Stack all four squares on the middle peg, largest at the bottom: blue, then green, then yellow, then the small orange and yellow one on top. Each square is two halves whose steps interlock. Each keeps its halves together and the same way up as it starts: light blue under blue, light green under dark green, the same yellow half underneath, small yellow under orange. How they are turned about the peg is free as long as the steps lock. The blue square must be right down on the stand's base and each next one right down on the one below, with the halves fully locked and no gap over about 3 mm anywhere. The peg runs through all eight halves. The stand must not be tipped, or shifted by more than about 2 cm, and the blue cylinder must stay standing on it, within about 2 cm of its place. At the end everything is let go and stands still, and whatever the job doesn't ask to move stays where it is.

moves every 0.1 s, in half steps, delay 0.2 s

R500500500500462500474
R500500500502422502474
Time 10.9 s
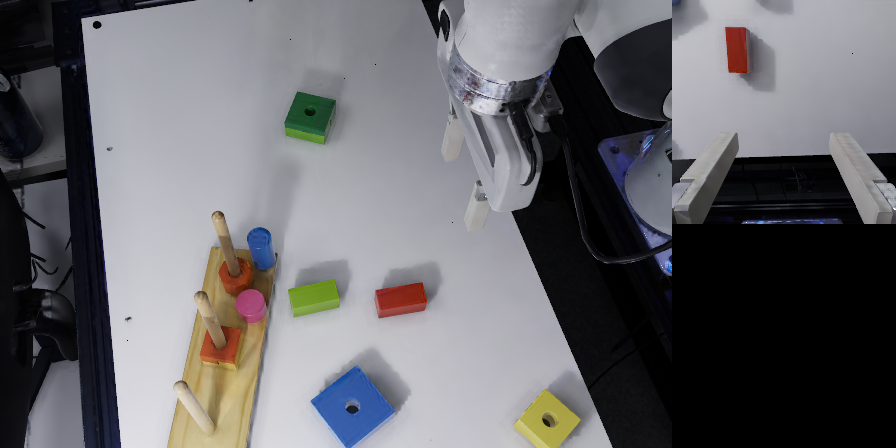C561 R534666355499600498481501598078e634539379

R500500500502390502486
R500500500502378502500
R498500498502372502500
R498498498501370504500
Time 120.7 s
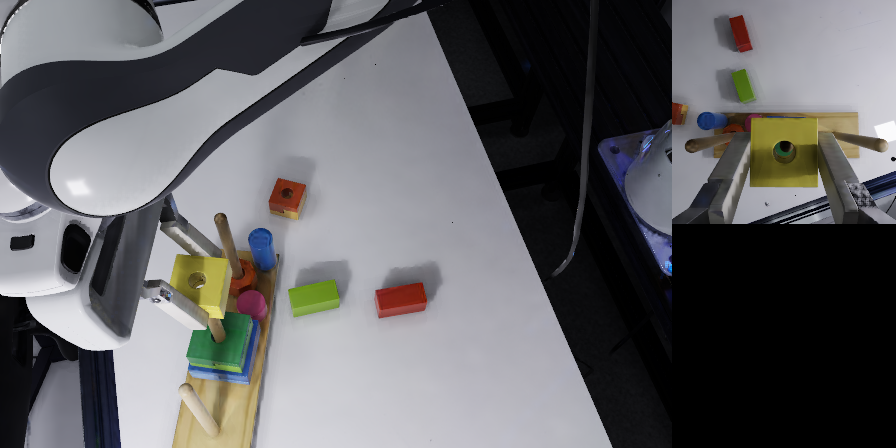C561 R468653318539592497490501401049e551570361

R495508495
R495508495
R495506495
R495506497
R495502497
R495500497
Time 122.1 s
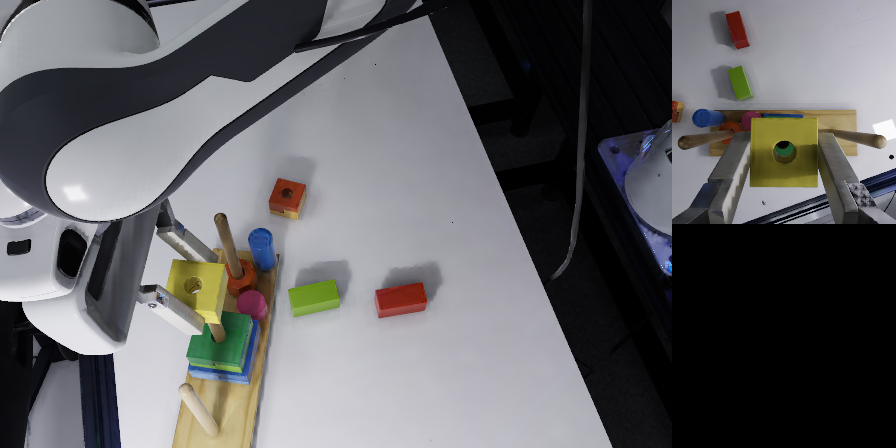C561 R467654317539592496490500401049e551571360

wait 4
R500504502
R500508502
R500518500
R500526500
R498538500
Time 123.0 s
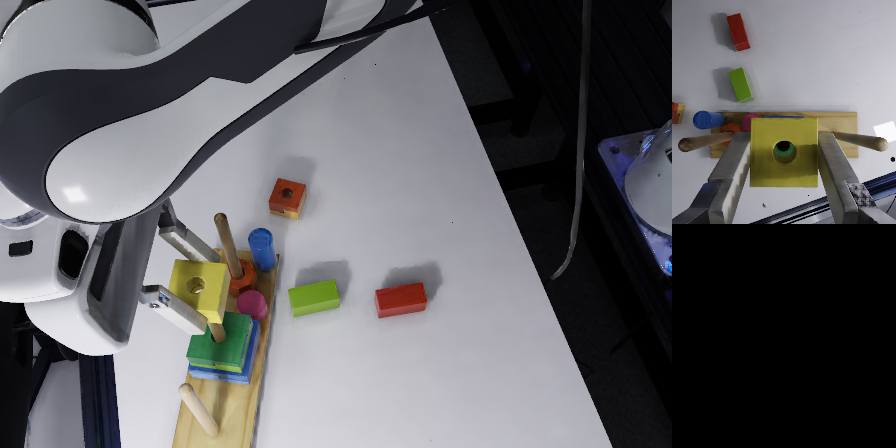C561 R467654317540592496490500401049e550572360

R498546502
R496558501
R497564503
R499576504
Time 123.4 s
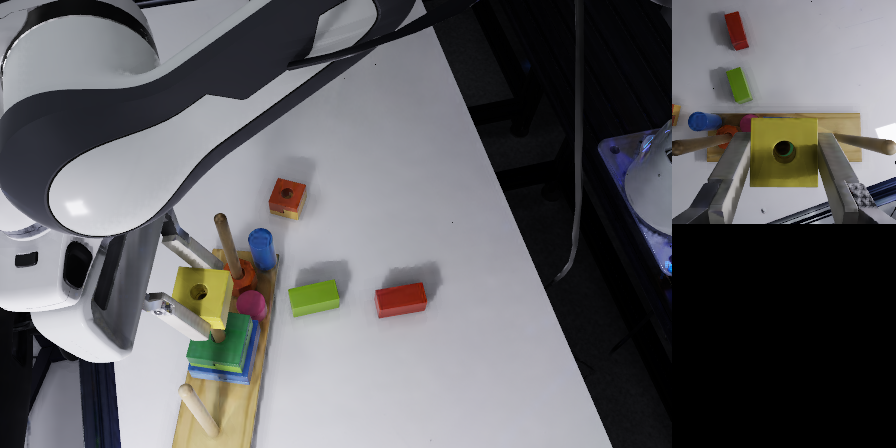C561 R468658317541591496490500401049e549573360

R499578504
R501576506499498506490
R500560508501498506490
R502548509
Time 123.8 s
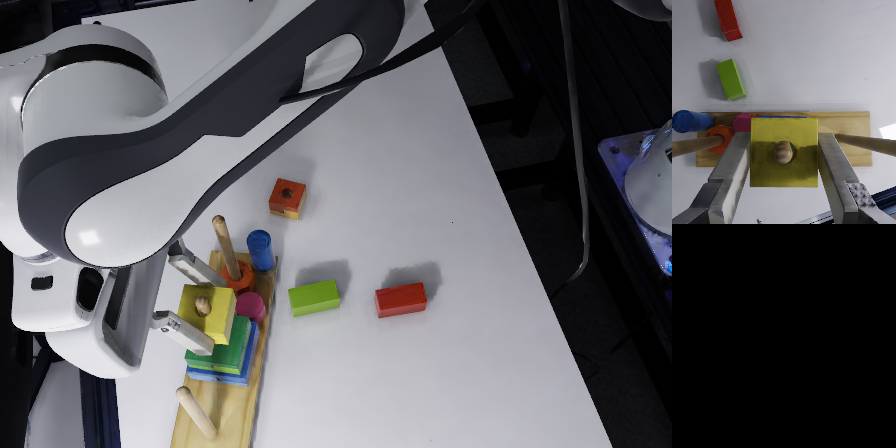C561 R467668316541591496489500401049e548576360

R502538511
R502532511
R502530511
R501528513
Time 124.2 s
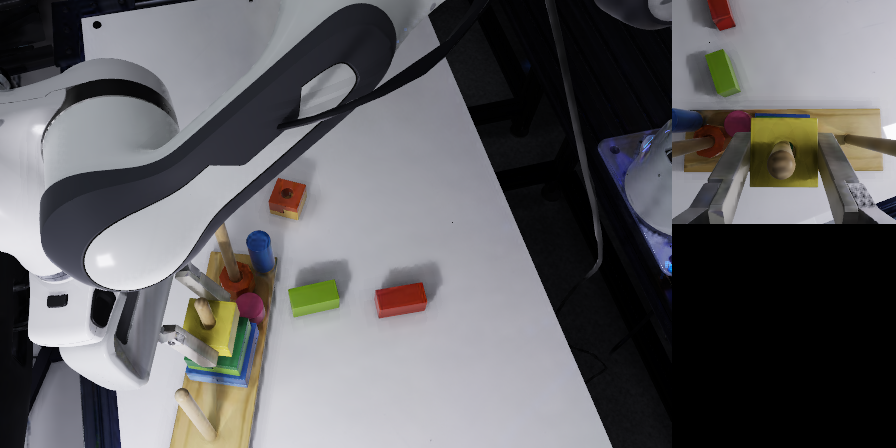C561 R467675316541591495489500401049e547577360

R501524513
R503524513
R503524513
R503524513
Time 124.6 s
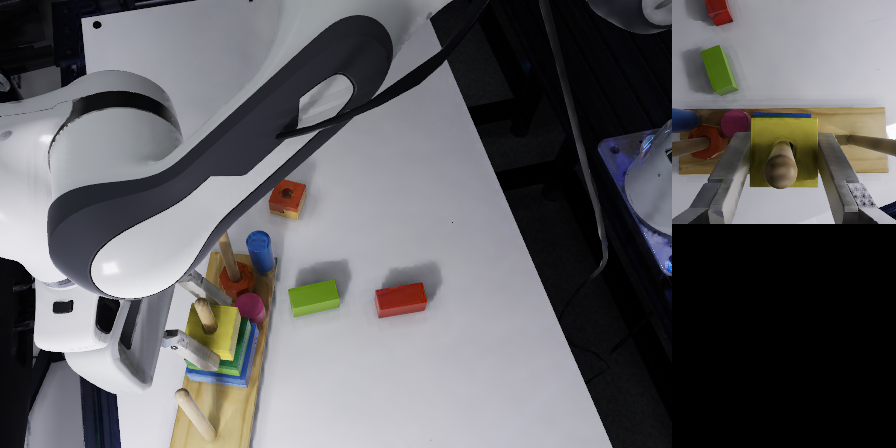C561 R467678316541591495489500401049e546578360

R503520513
R503514513
R503510513
R501508513
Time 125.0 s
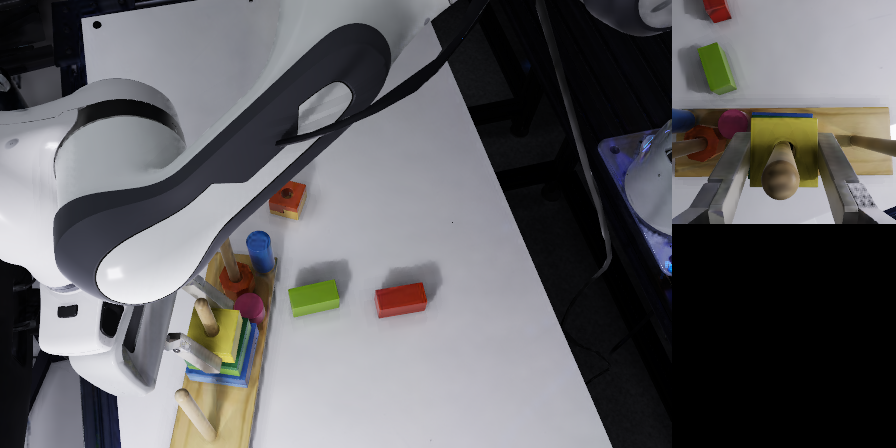C561 R467680316541591495489500401049e546579360

R501508513
R501508513
R503506513
R506500510
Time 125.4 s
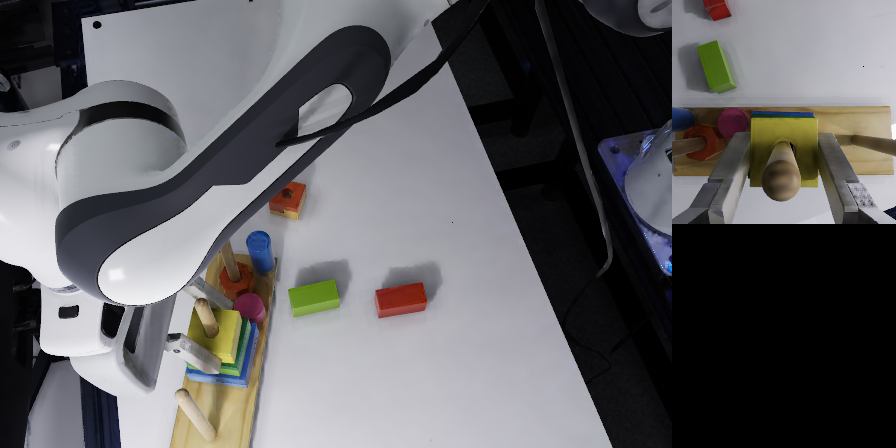C561 R467681316540592495489500401049e546579360

R506500510
R506498510
R506500508
R505500507
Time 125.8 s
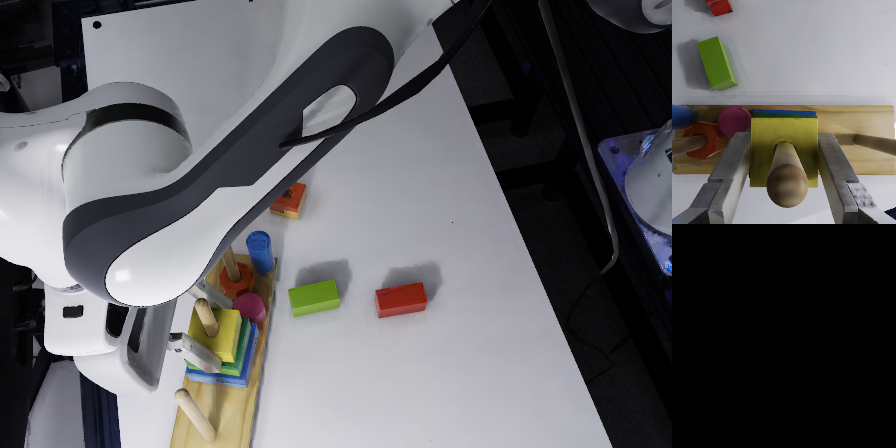C561 R467681316539592496490500401049e546578360

R503500505
hold
hold
hold
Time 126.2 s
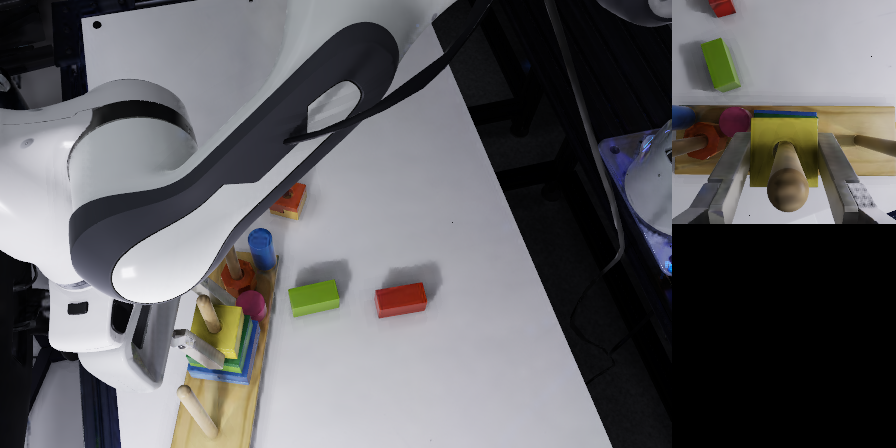C561 R468681317539592496490500400049e547577360

hold
R500500500498500498514
R500498500498500498511
R500498500498500498510
R499498496
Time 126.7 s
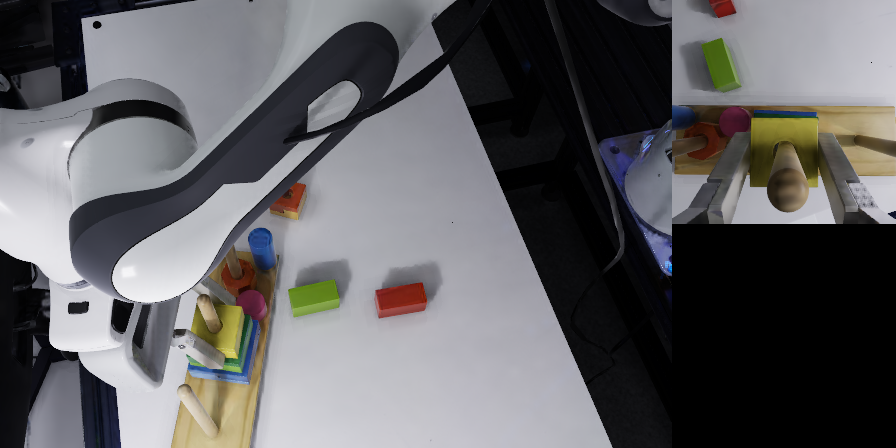C561 R468681318539592496490500400055e547577360

R498496491
R498496491
R494488490
R492480492
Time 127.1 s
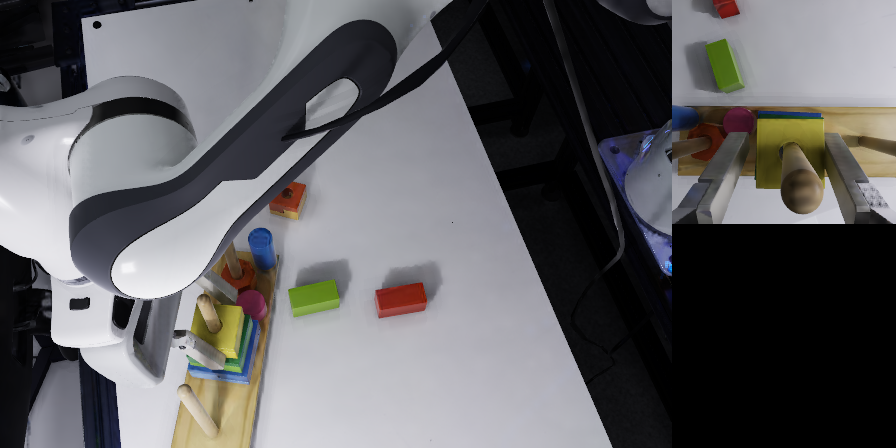C561 R468682319539592496490500400060e547577361

R483456494
R474434498
R459428511
R446430521500504502500
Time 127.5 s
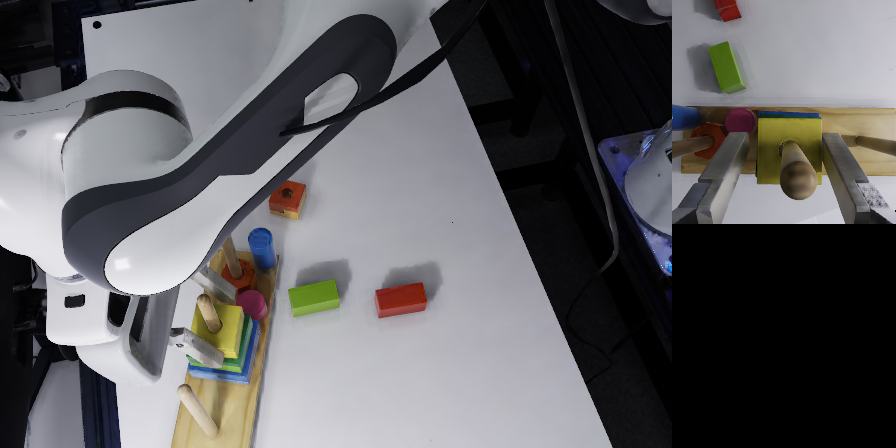C561 R468679319540592497490500400060e547577361

R442460546500506502500
R442490567500508502500
R450516567498506500500
R465530574498506500500
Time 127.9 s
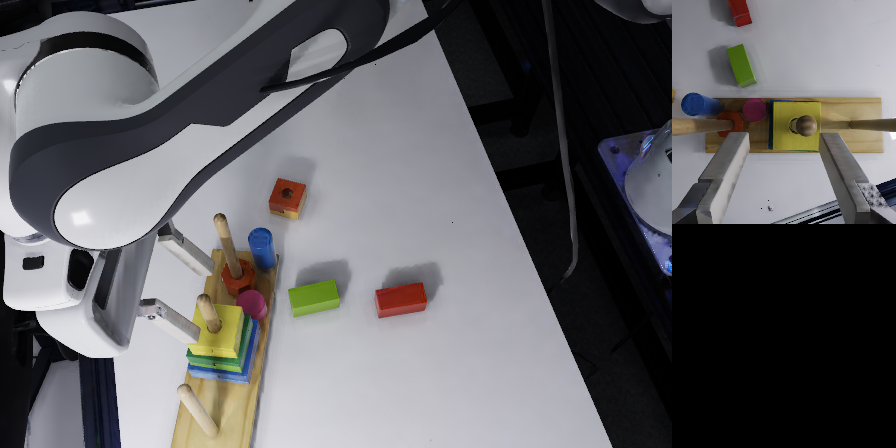C561 R462667323539592496489500401060e546578362

R478534579500506500500
R487532583500506500500
R497530587500508502500
R506532590500508502500
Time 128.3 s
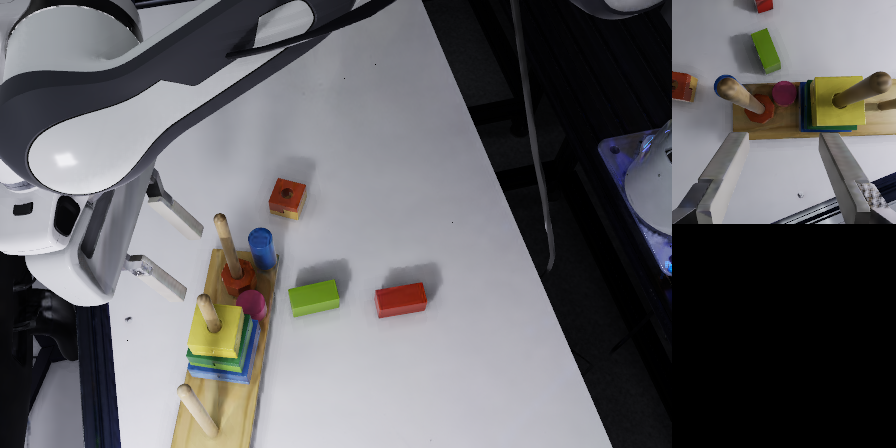C561 R458670335540591494485500401060e544580366

R514532591501508504500
R527526590501508504500
R535520590501506504500
R542516587502506502500
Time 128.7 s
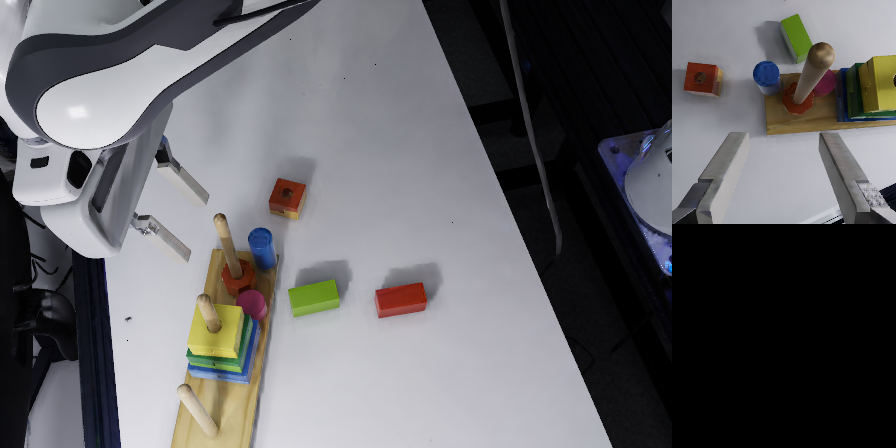C561 R458675349540591492481500402060e544579372

R550518585502508502500
R556520580501508504500
R560524577501508504500
R573528559501508504500
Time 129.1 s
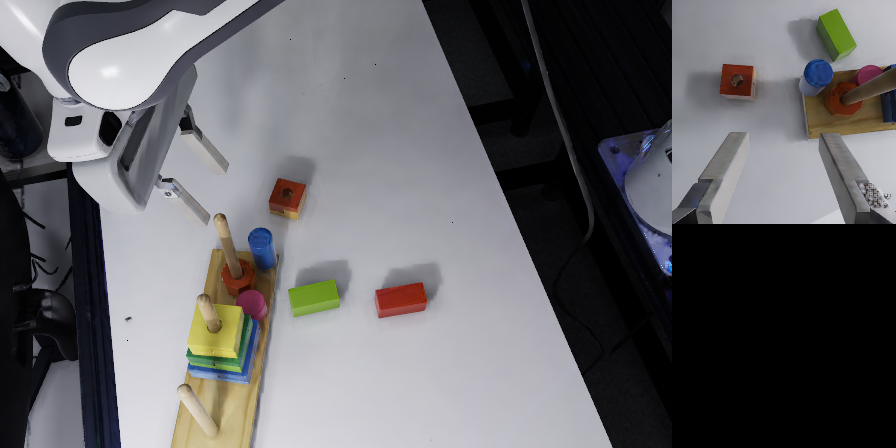C561 R462679362540591491478500402060e547574377

R579530542499508504500
R576528527499508504500
R559518513499506504500
R545518502499506504500
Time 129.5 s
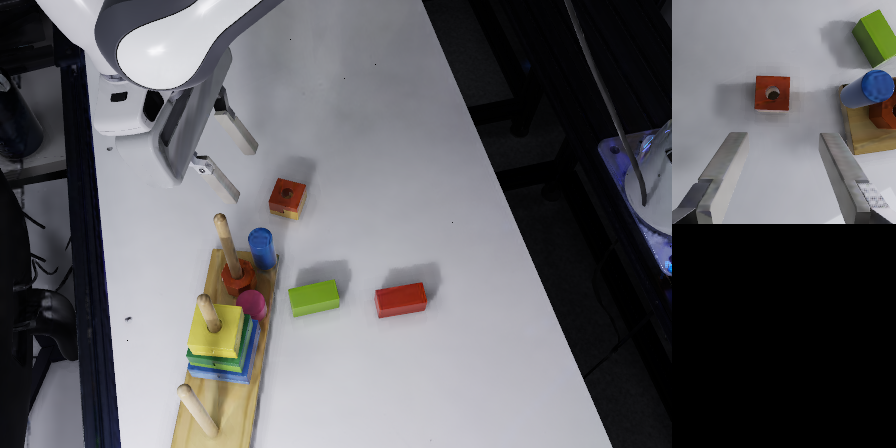C561 R471684372540591490475501403060e551569381

R532518495499504504500
R526522492497504505500
R522522493497504505500
R520518494497506505500
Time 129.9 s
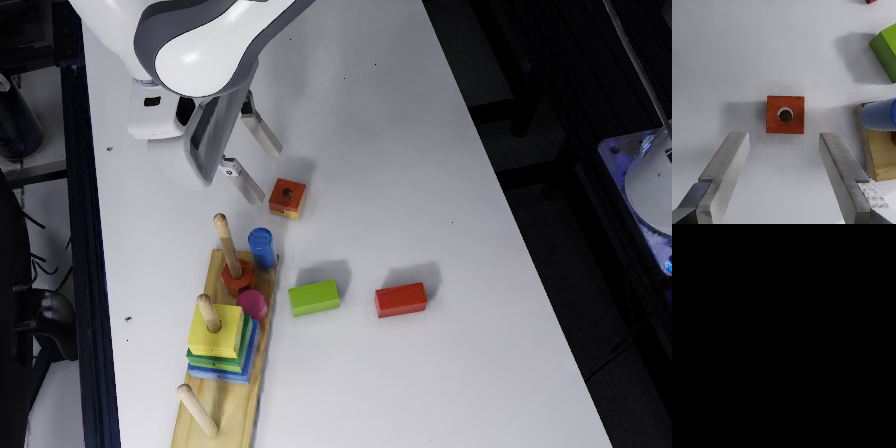C561 R477688373540591491474501403060e554565382

R516512493497506503500
R513508495497506503500
R512508494497506505500
R510512494497506505500
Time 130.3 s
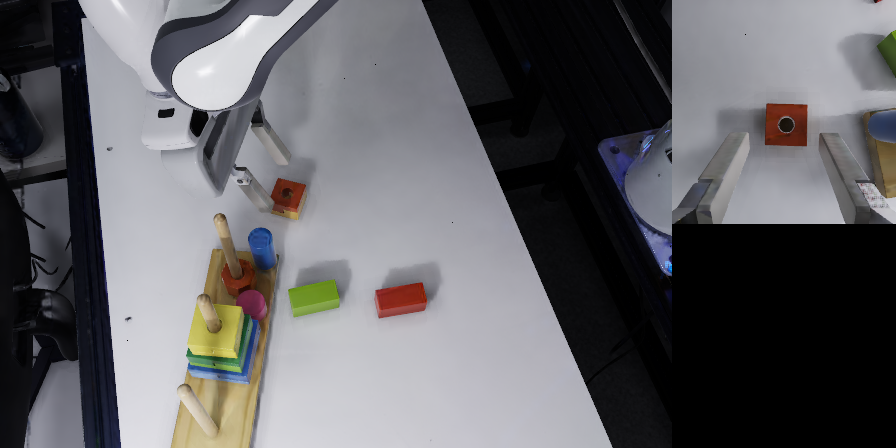C561 R480692373540591491475501403060e554565382

R508508494497506505500
R507502495497506503500
R503498495497506503500
R501496496497506503500
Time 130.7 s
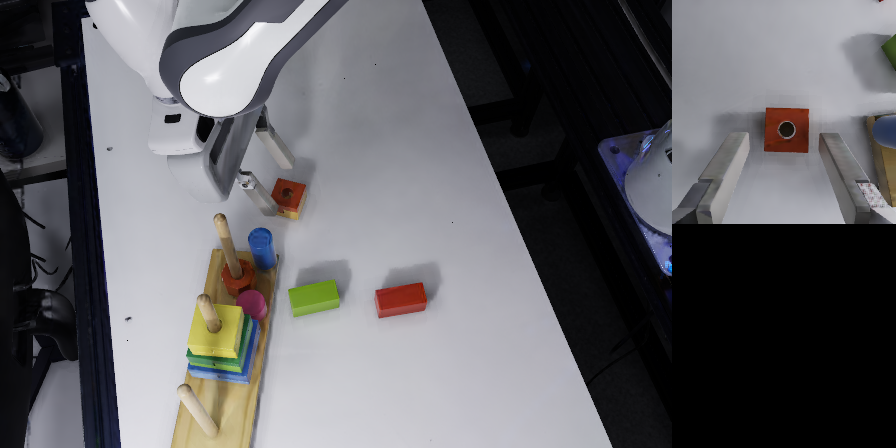C561 R481694373540591491474501403060e554565382

R501496496497506503500
R501496496497506503500
R503496497497504503500
R503496497
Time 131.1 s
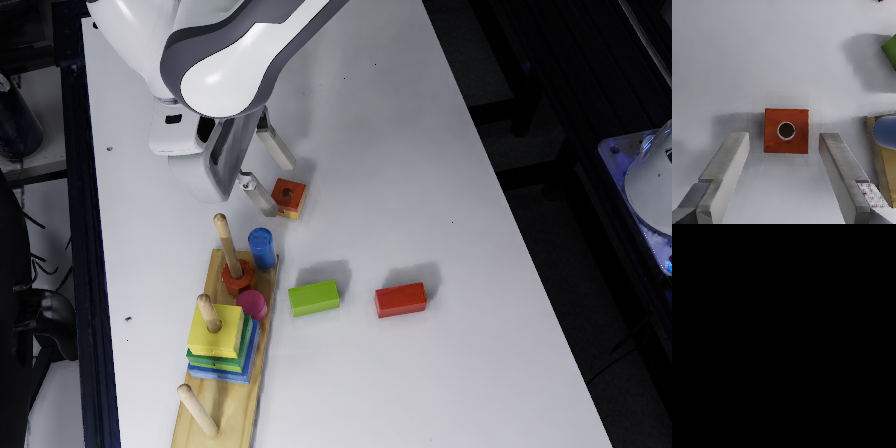C561 R481694373540591490474501403060e554565382

R504496499
R502498498
hold
hold
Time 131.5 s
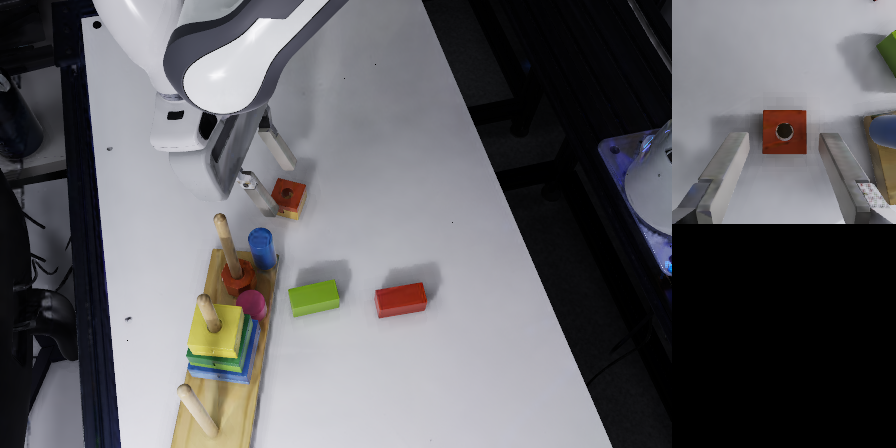C561 R481694372538592489472500404060e555564382

hold
hold
R498508498
R499514496
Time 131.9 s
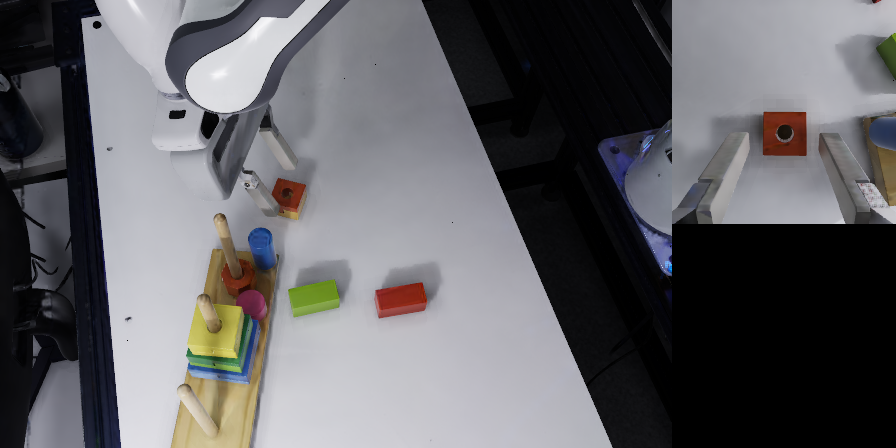C561 R482693372538592489472500404060e555564382

R501524496
R501530496
R499534496
R499534496
R497536497
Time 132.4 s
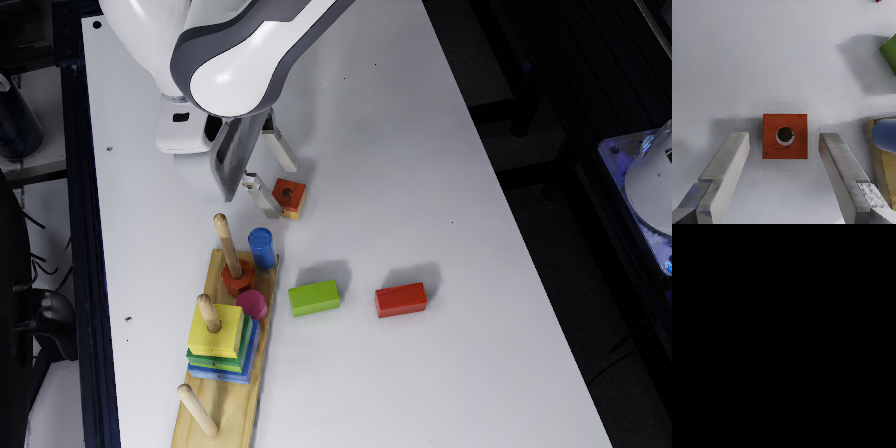C561 R482695372538592489472500404060e555564382

R497534497
R497532497
R497530497
R496524499
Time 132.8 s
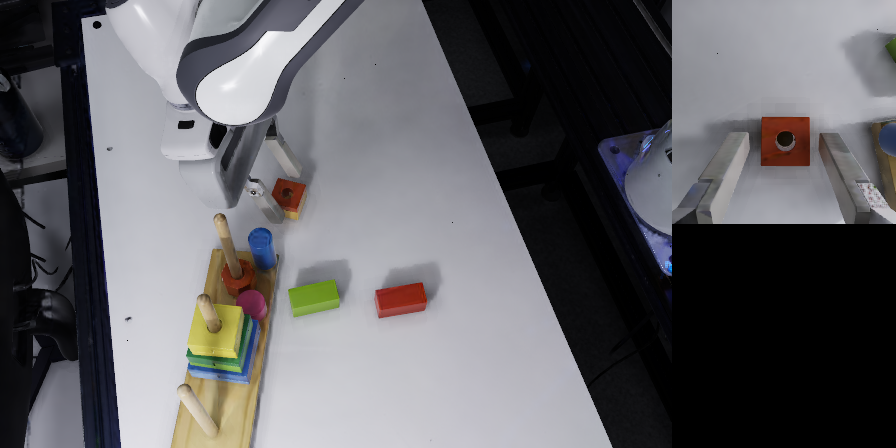C561 R483698372538592489472499404060e555565382

R496518499
R494516499
R494514499
R494514499
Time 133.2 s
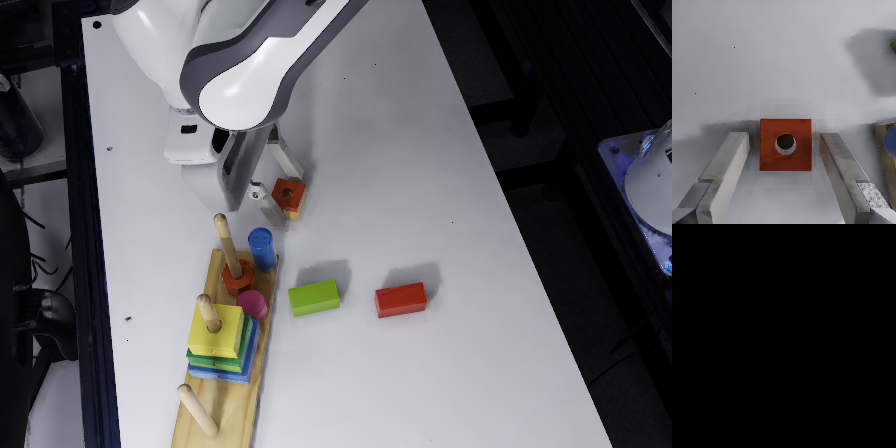C561 R483700372538592488472499404060e554565382

R494514499
R494512499
R492510498
R492506500
R490502500
R492498500
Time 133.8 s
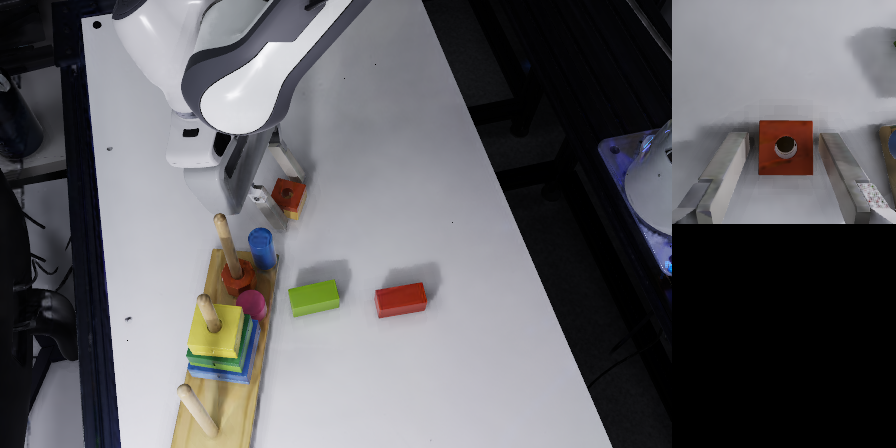C561 R484701372538592488472499404060e553566382

R494496501
hold
R502498502
R505498503
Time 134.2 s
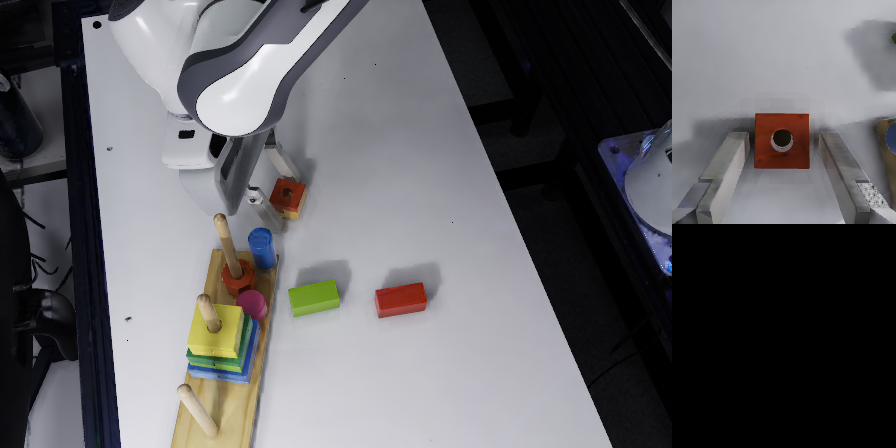C561 R482702371537592488472499404060e553567382

R505500503
R505500503
R503500503
R502500502
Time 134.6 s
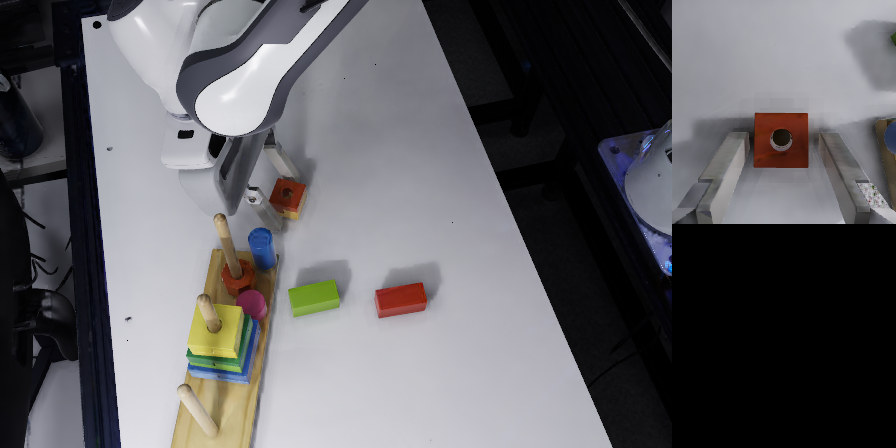C561 R482701371538592488472499404060e553567382

R501500504
hold
hold
hold
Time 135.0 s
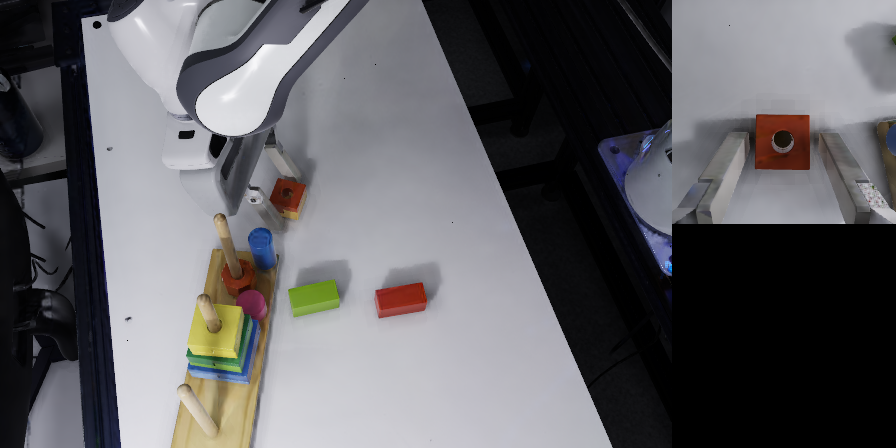C561 R483702372538592488473499404060e553567382

hold
hold
R500498500502500500460
R500498500502500500460
R500498498500500500460
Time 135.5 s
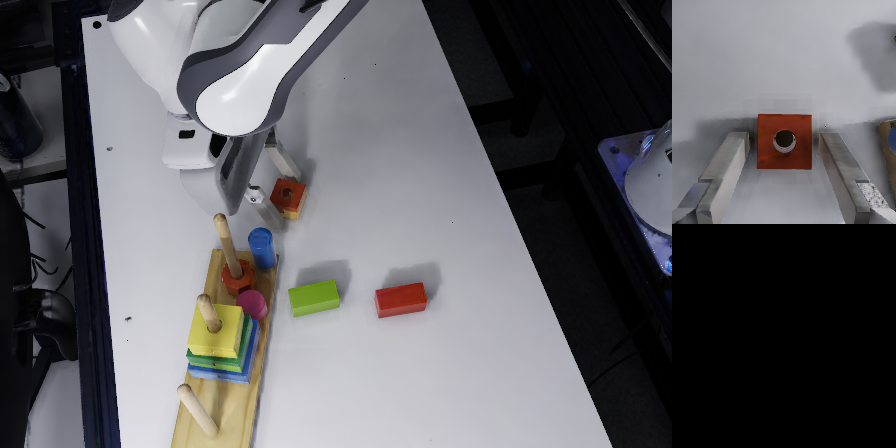C561 R483702372538592489473500404053e553567382

R500498498500502500460
R500498498500502500460
R500498498500502500460
hold
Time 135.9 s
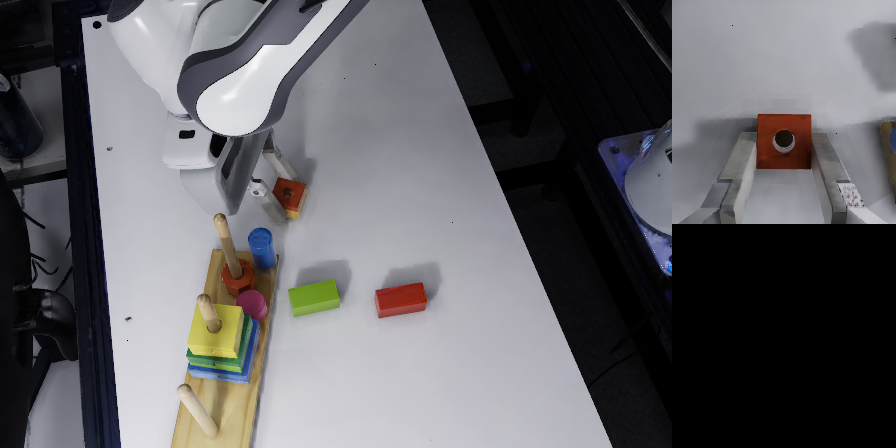C561 R483702372538592489473500404040e553567382

hold
R500488498
R502480498
R505452497
R509424498
R511386488500498502490
R513358480500496502490
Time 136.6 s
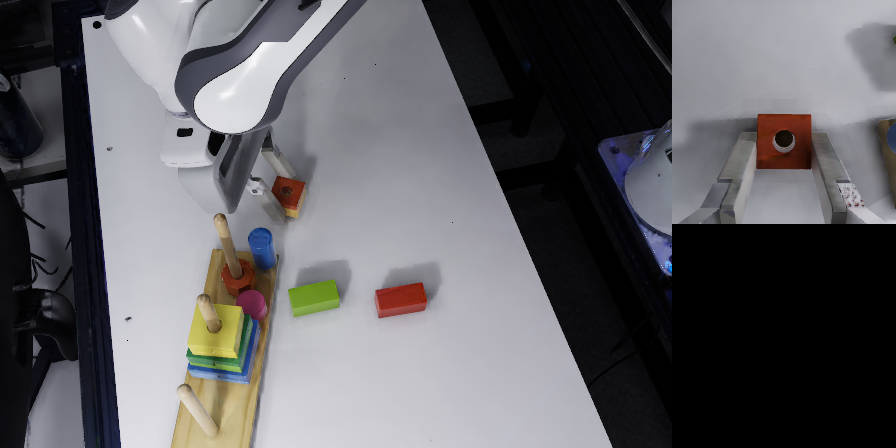C561 R482700372539592489473500404040e554566382

R514346458500494502490
R516346440500492502490
R518368410500492502490
R519390387498492502490
